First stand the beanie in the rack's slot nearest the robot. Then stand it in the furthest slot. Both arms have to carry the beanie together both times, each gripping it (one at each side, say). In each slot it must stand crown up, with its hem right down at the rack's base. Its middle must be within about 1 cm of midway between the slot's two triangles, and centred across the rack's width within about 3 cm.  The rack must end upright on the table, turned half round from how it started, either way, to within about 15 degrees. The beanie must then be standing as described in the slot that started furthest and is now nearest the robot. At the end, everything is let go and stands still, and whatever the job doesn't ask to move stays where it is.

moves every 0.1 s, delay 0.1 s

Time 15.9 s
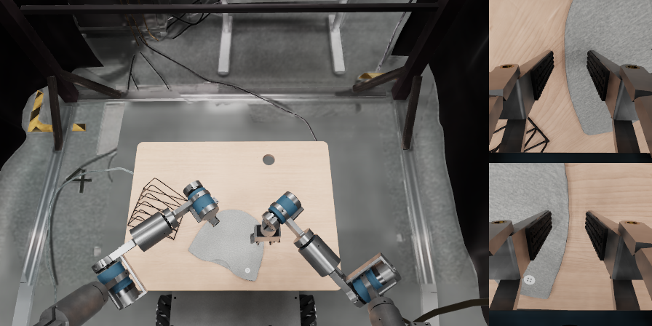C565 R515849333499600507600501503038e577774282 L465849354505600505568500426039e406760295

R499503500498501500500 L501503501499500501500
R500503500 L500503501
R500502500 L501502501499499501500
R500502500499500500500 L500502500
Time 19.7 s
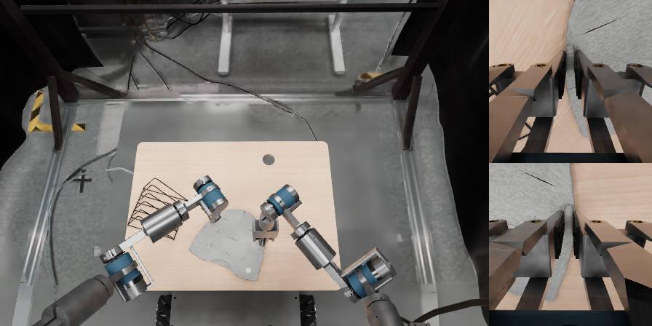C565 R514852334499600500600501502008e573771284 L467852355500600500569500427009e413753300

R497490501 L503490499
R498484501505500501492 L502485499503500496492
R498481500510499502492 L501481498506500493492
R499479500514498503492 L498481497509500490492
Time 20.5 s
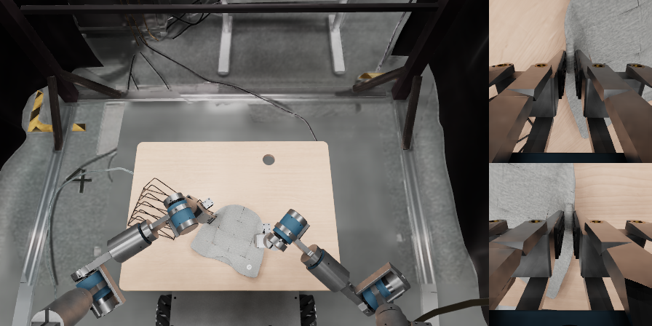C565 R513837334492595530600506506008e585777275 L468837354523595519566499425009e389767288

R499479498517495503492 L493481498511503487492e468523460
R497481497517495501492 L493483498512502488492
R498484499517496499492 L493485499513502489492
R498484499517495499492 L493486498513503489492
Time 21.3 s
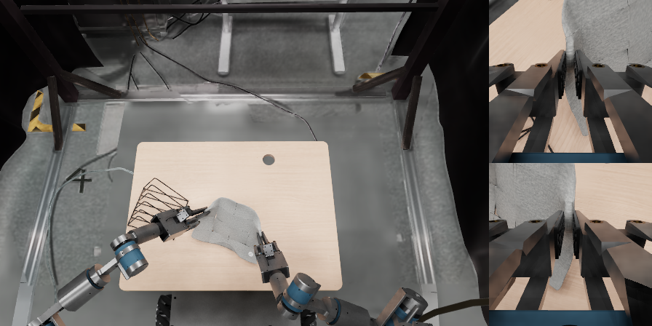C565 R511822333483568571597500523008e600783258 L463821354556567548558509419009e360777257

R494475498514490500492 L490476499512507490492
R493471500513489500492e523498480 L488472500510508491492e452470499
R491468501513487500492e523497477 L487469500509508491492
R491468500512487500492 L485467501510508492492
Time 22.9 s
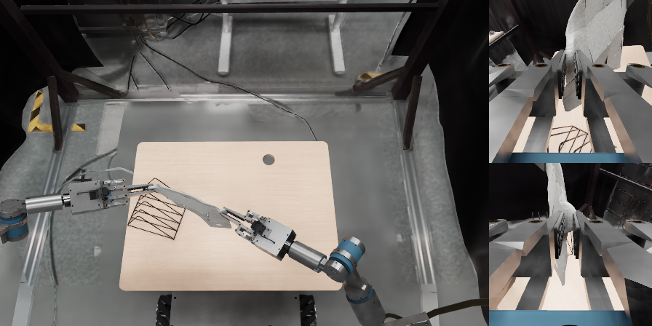C565 R481769336424540551553493585008e595784253 L427768354589534529523521405009e313706264

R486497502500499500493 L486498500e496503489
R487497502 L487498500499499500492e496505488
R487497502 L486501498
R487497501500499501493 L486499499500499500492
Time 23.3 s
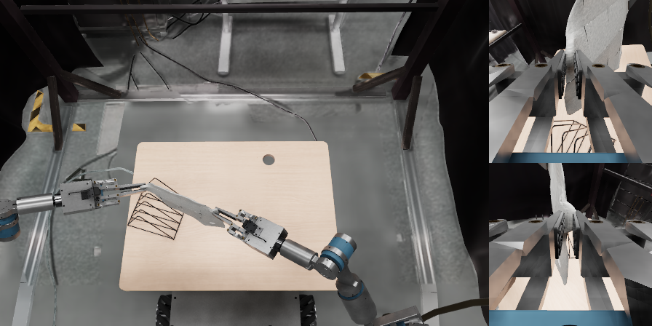C565 R476768337423540550552493585008e590784256 L421767354589535530524520405009e312706261

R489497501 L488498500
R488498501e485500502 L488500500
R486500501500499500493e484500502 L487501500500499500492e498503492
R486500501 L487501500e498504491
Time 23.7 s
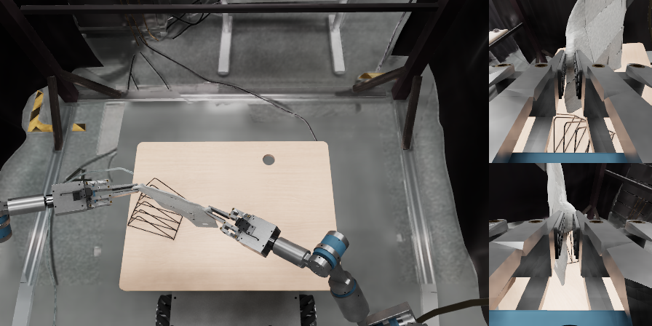C565 R471768337423540550551493586008e586784257 L416766354589534531525521405009e311704259

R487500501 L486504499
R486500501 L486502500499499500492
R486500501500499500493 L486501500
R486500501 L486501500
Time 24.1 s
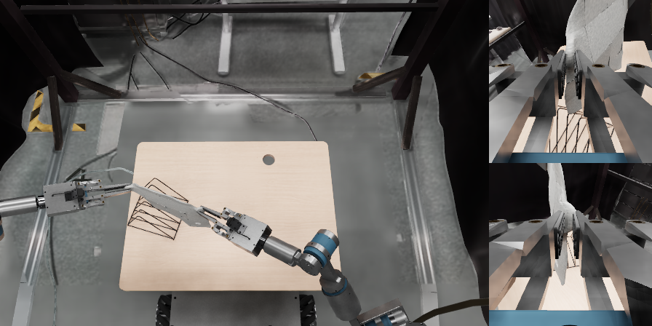C565 R464768337422540548550493586008e580784258 L409767354588535532526520406009e311704257

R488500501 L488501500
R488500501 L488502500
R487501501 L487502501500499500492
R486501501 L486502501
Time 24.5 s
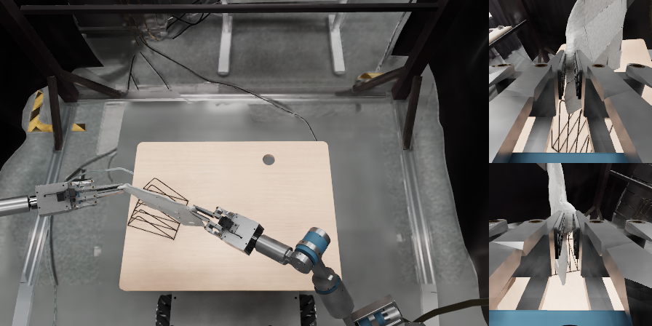C565 R460769338422540548550493586008e577784259 L404768354588535532526520406009e311703256

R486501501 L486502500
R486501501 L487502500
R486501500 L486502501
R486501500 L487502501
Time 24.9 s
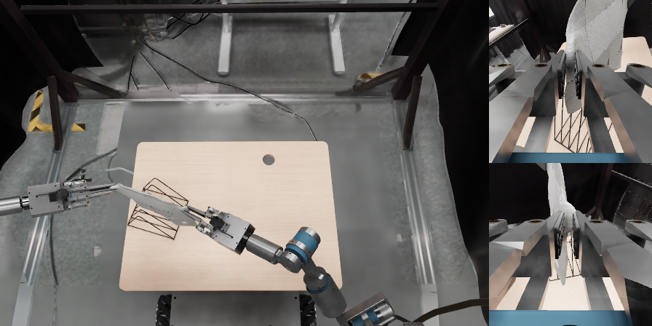C565 R454770338422540548550493586008e572783259 L398769355588535532527520406009e310702256

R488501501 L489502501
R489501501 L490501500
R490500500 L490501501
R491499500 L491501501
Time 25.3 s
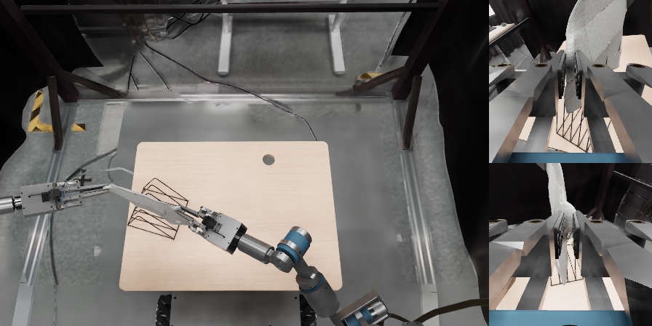C565 R449770339422540548550493586008e569783260 L393769355588535532527520406009e310702256

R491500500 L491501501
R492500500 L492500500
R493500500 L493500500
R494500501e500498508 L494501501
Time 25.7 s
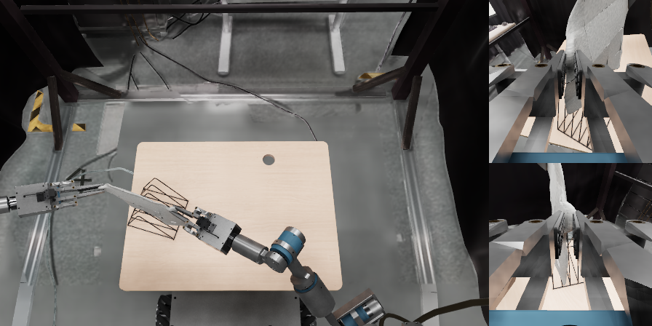C565 R445770339422540548550493586008e566782260 L390770355588535532527520406009e310703256

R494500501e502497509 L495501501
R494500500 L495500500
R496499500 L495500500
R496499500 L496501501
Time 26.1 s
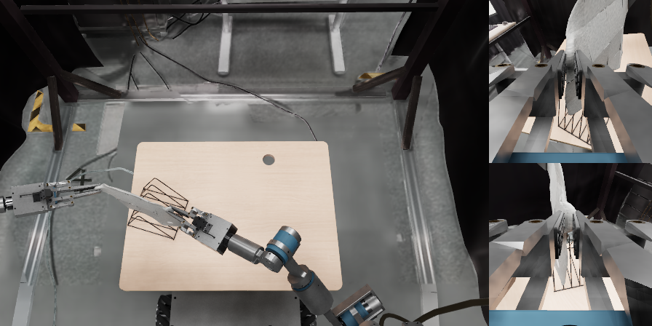C565 R443771339422540548550493586008e566781262 L387770355588535532527520406009e310703256

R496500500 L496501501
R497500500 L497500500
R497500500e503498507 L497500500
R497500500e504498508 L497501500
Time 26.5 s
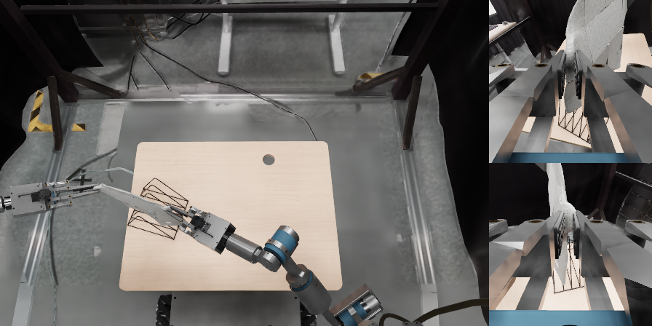C565 R441770339422540548550494586008e565781263 L386770355588535533527520406009e311703256

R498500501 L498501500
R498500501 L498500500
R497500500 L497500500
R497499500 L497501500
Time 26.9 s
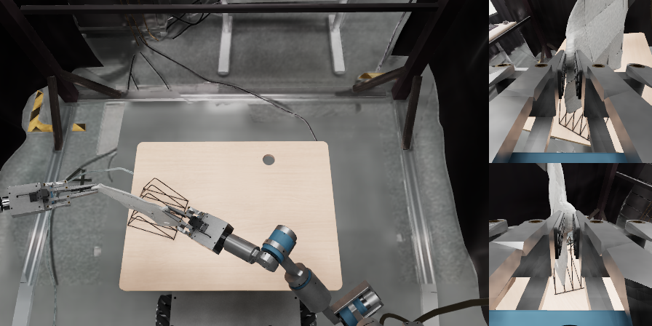C565 R440771339422540548550493586008e565781265 L385770355588535532527520406009e311703256

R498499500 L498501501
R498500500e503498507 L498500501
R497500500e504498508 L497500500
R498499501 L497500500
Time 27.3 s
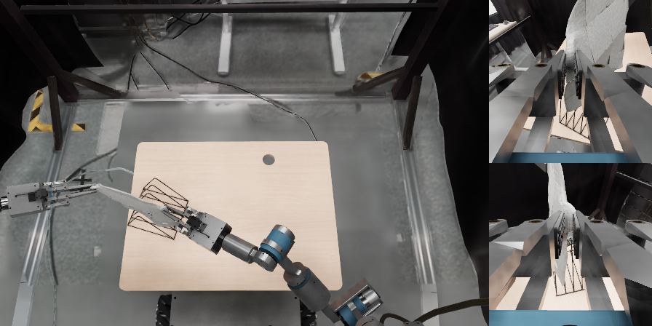C565 R439770339422540548550493586008e565780266 L383770355588535532527520406009e311704256

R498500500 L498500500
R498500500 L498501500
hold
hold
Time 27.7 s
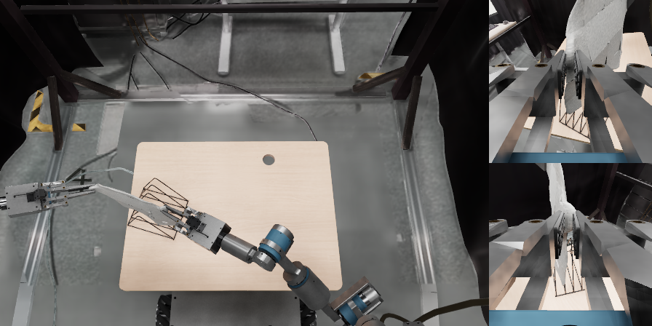C565 R439771339422540548550493586008e565780267 L383770355588535532527520406009e311704256

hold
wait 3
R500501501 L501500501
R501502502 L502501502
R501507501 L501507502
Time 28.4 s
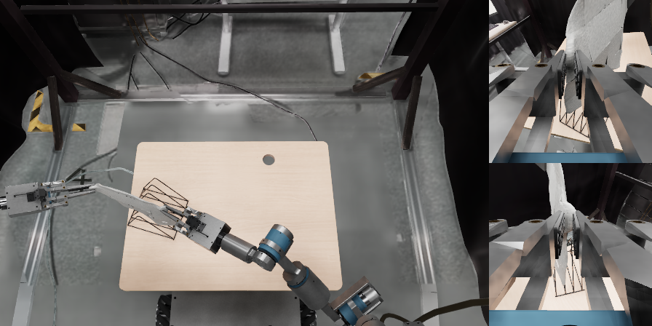C565 R438771339422540548550493586008e566780267 L383771355588535532527520406009e311704256

R500512500e509501501 L500512501
R500514500e510501501 L500514500
R501515500 L501514500
R501514501 L501514499
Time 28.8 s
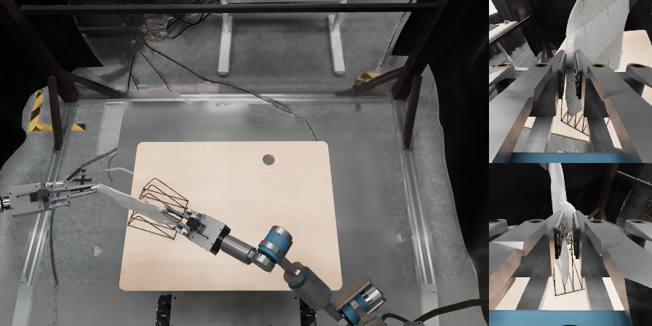C565 R438775340422539549550492586008e568780267 L383774356588535533527521406009e311708257

R500514500 L500514499
R500514500 L500514500
R500514500 L501514500
R500514500 L501514500
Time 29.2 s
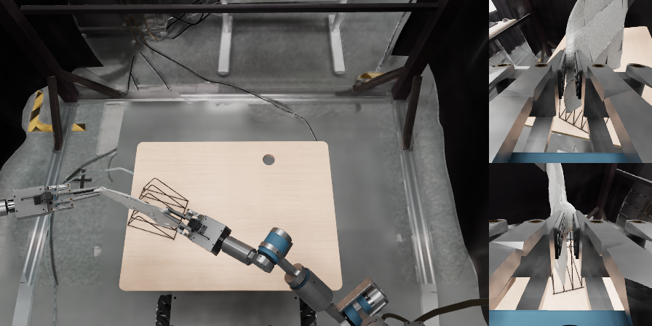C565 R438781340422539549550492586008e570781265 L383780356588535533527521406009e312711258

R500513500 L500513500
R500513499 L500512500
R500513499500499500493 L500513499
R500514499 L500514499
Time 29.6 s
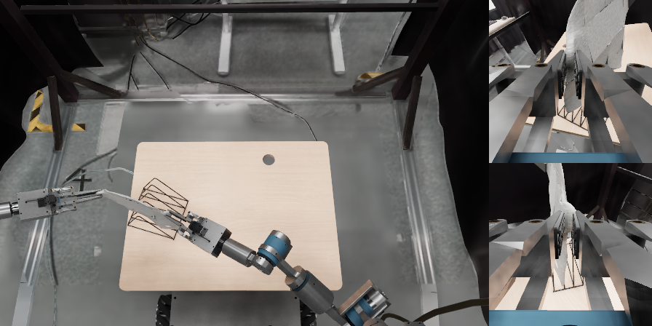C565 R438786340422539549550492586008e572782263 L383786356588534533527521406009e313715260

R500514499 L501514498501500500492
R500514499501500500493 L501514498
R500514499 L500514499
R500513499 L500513499
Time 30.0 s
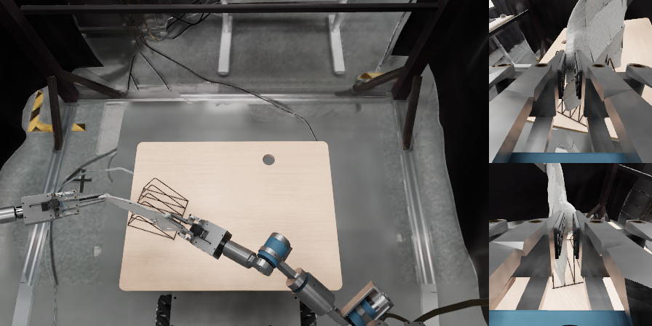C565 R438793339422539548549492587008e574783261 L383793356588534533527521406009e314720260

R500513499501500499493 L500513499501500500492
R500513499 L500513499
R500514499 L500514499
R500514499 L500514499501500499492
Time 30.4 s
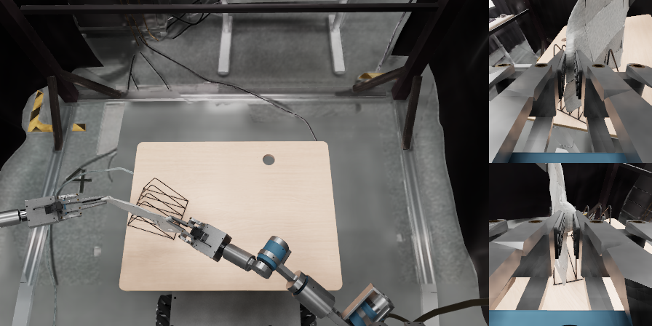C565 R438798339422539549550491586008e575784260 L382798355588534534527522406009e315724261

R500513499 L500513499
R500513499501500500493 L501513499
R500512499 L500512499
R500508500 L500507499
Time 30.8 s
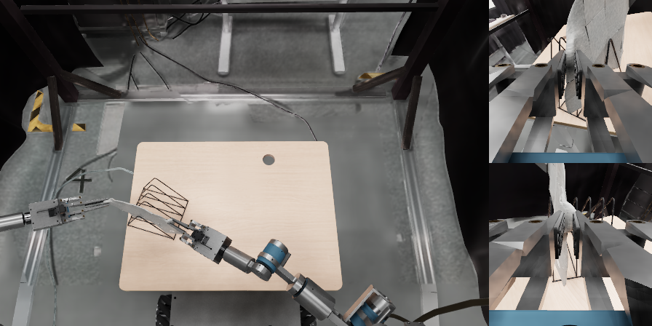C565 R438803338422539549549490586008e576784259 L382803355588533534528523407009e317728262

R500507500 L501506500
R501508500 L501508500
R501508500 L500508500
R500507500 L500508500
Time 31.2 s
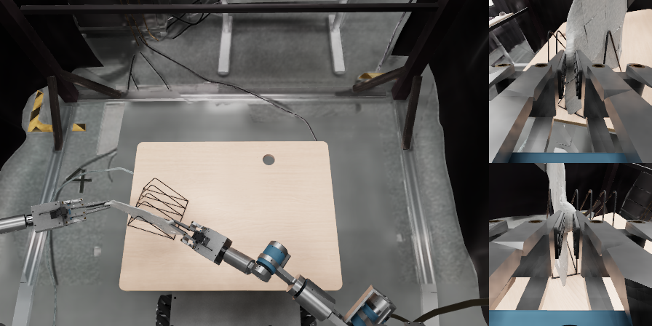C565 R438807339422539549550489586008e577785258 L382807354588533534528522407009e318731263

R500506500 L501507500
R500506500 L501506500
R500506500 L500505500
R500505500 L500505500
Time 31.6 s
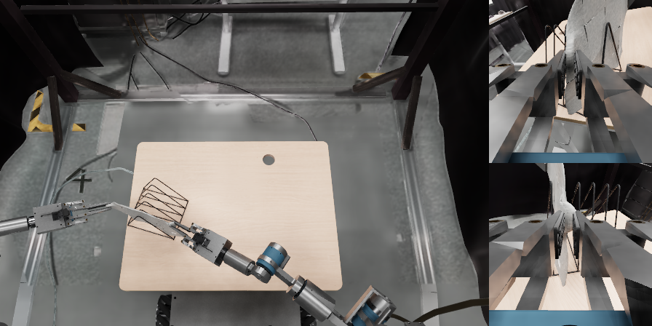C565 R438810338422539549549489586008e577785258 L382810354588533534528522407009e319733264

R500504500 L501504500
R500504501 L501504500
R500504501 L500504500
R500503500 L500503500
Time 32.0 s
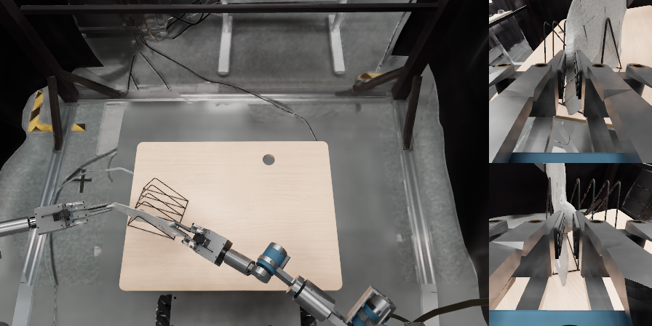C565 R438812339422539549550490586008e578785258 L382812354588533534528522407009e320735264

R500502500 L501503500
R501502500 L501503500
R501502500 L500503500
R500503500 L500502500
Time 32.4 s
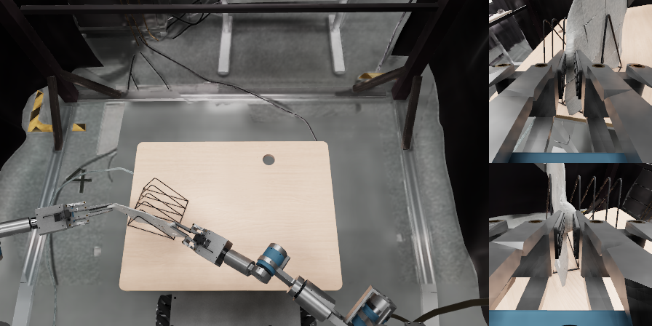C565 R438813339422539549549489586008e578785258 L382813354588533534528522407009e321735265

R500503500 L501502500
R500502500 L500502500
R500502501 L500502500
R500503501 L501503500
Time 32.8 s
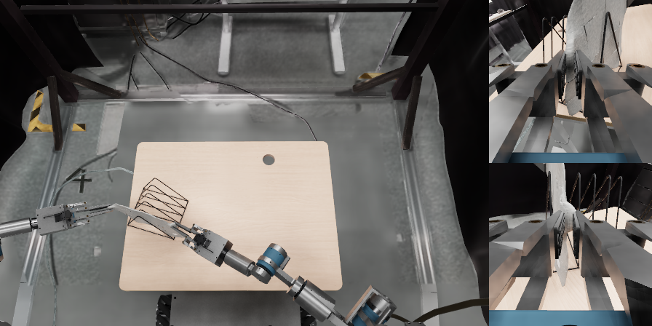C565 R438814339422539549550490586008e578785257 L382814354588533534528522407009e322736265

R500503500e497501494 L501503500
R500502500e497502494 L500502501
R500502500 L500502501
hold
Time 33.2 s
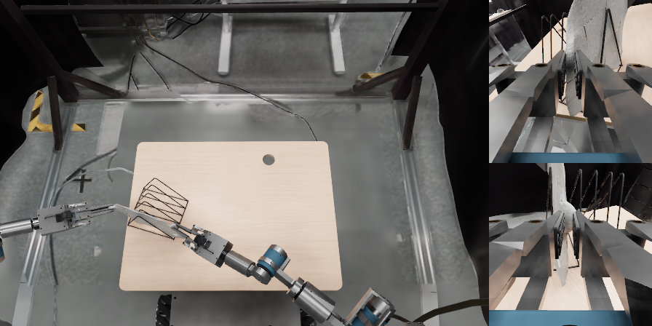C565 R439815338422539549549489586008e578785256 L383815354588533534528522406009e322737265

hold
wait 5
R501500500500500500514 L500501500501500500514
R500500500500500500513 L500500500501500500512
R500501500500500500510 L500500500500500500510
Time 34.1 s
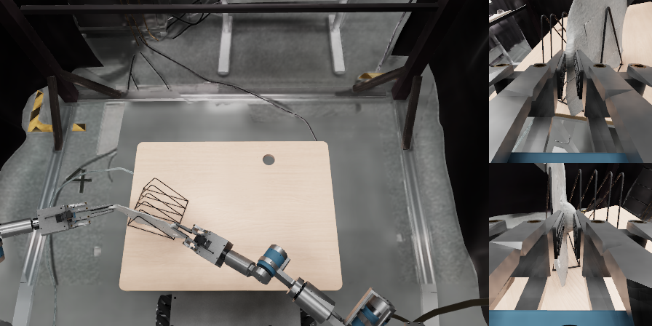C565 R439815338422539549549490586013e578785256 L383815354588533534527523407014e322737266

hold
hold
hold
hold
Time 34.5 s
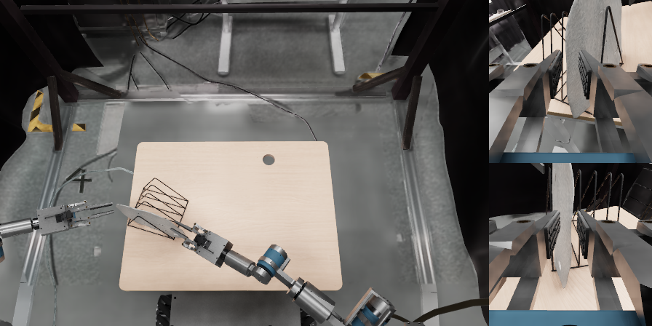C565 R439815339422539549549490586018e578785256 L382816354588533534527523407019e322737266

R500500500500500500513 L500500500500500500513
R500500500500500500513 L500500500500500500513
R500500500500500500509 L500500500500500500509
hold
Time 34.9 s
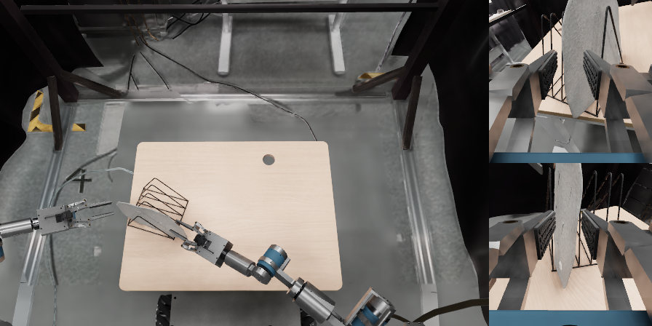C565 R439815339422539549549490586030e578785256 L382816354588533534527523407031e322737266

hold
hold
hold
R500500500500500500531 L500500499500500500531
R500500500500500500531 L500500500500500500531
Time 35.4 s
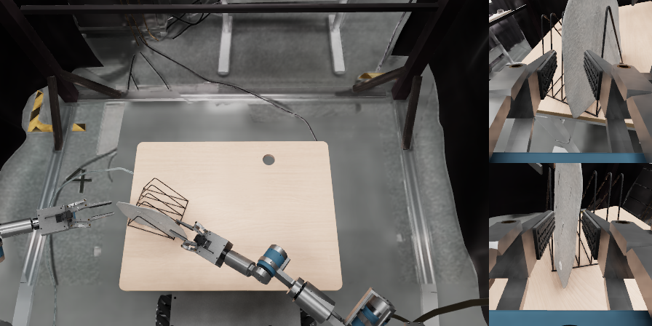C565 R439815339422539549549490586036e578785256 L382816354588533534527523407037e322737266

R500500500500500500520 L500500500500500500520
R500500500500500500505
hold
hold
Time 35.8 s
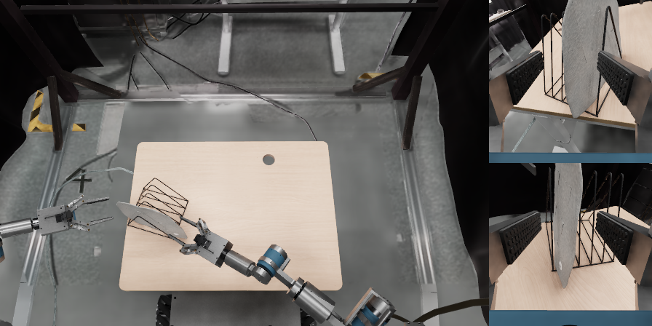C565 R439815339422539549549490586060e578785257 L382816354588533534527523407062e322737266

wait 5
R498499502499498499500 L504500500498505506500
R496498503497496499500 L507499501495509511500
R495498504497495499500 L507497503496511513500
R495498505497495498500 L507497503497511513500
R497498503498498499500e497497507 L504498503498506507500e503497507
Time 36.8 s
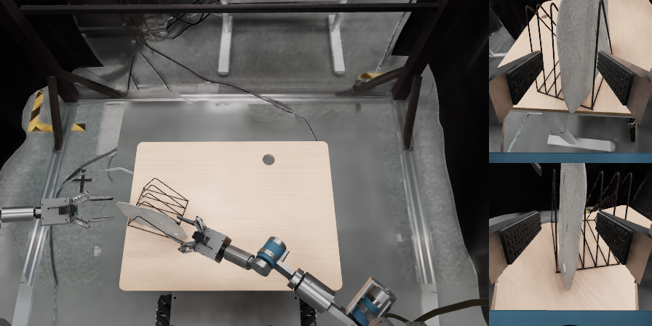C565 R436815339420542543544493589061e578783264 L385816354585549520512520403062e322730272

R498498503499498499500e496499502 L504497503498506506500e505502506
R497499502498497499500 L506500499497508509500
R497499502498497500500 L505498502498507509500
R497498503499497499500 L504498502498506508500
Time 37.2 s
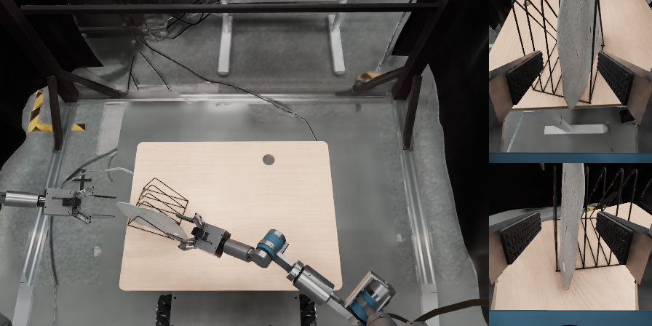C565 R436815340419544539540495591061e577781268 L386815355580559510500516401062e324728277

R497499503498498499500 L505498502498506507500e509500513
R498499502498498499500e494499502 L504499502498506507500e511504512
R498499502499498499500e494500499 L503499501498505506500
R498499501498498500500 L503499500498505505500
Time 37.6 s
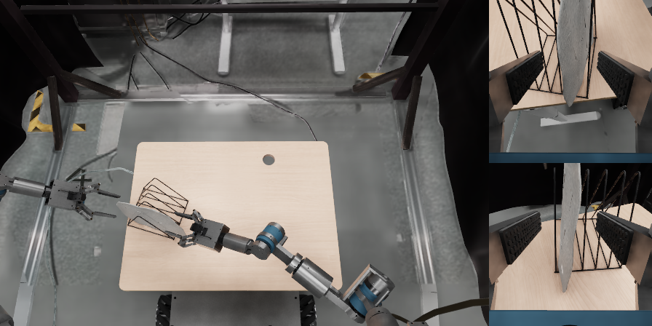C565 R435813343418546535537495593061e576779272 L388815356573568500489512401062e328726283

R498499501 L503499501499505505500
R498499501499498500500 L504499501499504504500
R498499501 L503499501498503504500e509505508
R499499502499499499500e494500498 L502499501498503504500e509506507
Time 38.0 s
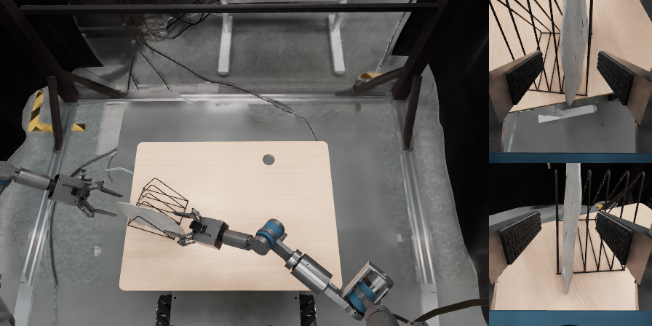C565 R434814342418547532535497594061e575778274 L389814356568573494483508402062e330724287

Re493501498 L503500501499504503500
R499500500 L502500500499502502500
R499500500499499500479 L502499500500502503479
R499500501499498500479 L502500500499503503479
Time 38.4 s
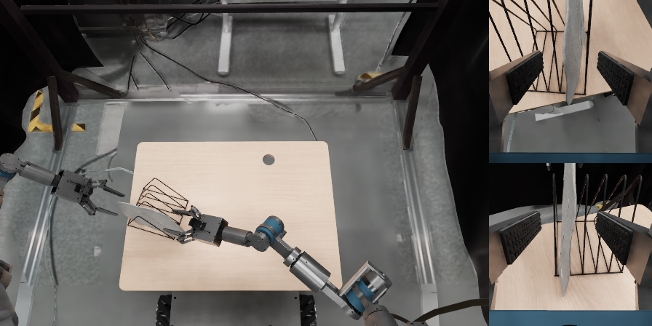C565 R433813343418548530534498594057e574778274 L390814356565575490479505402058e334725291

R498499501499498500487 L501500501499503503487
R498499501 L502499501499503504500
R499499501499499499500 L502499500499503504500e509503507
R499500501 L503499500499503503500e510505507
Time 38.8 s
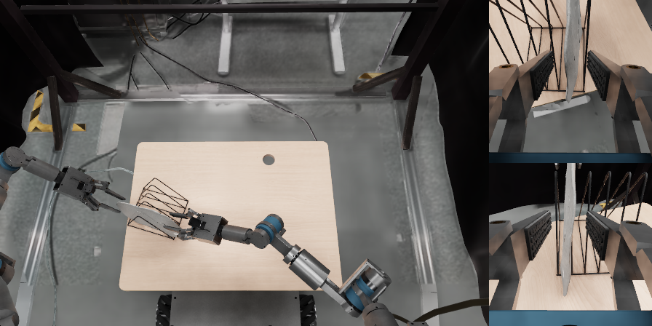C565 R433814343417549527531500595039e573777276 L390814357559579486474503403039e337723294

R498499501500499500500e495500499 L502500500499503503500
R499500501e495500499 L502500501499502503500
hold
hold
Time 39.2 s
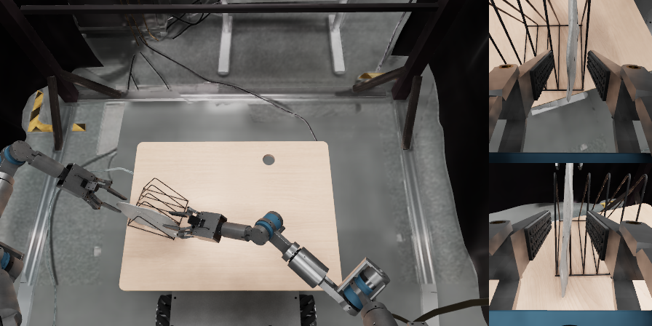C565 R432813344417549527530499595039e572776277 L391814356556581483471500404039e339724296

hold
hold
R500500500499499500468 L500500500499500500468
R500499500499499500468 L500500500499500500468
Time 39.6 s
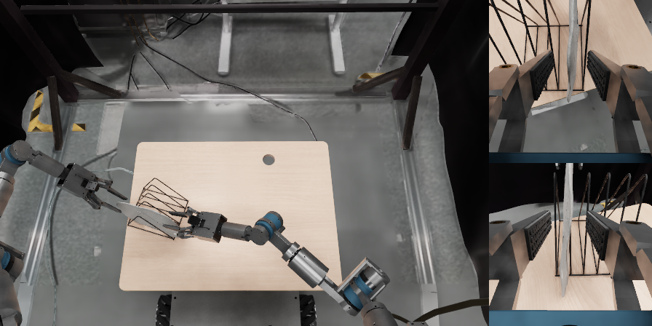C565 R432813343417549526530500595033e572776277 L391814356556581483471500404034e339723296

R500500500500500500480 L501499500500501500479
hold
hold
hold
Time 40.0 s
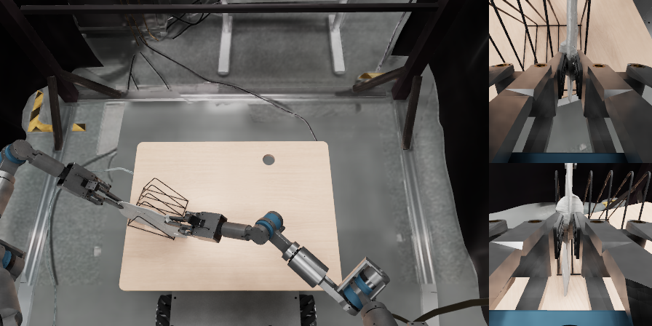C565 R432814343417549526530500596009e572776277 L392814356556581482471499404009e340723297

hold
hold
hold
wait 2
R501488499 L498489499
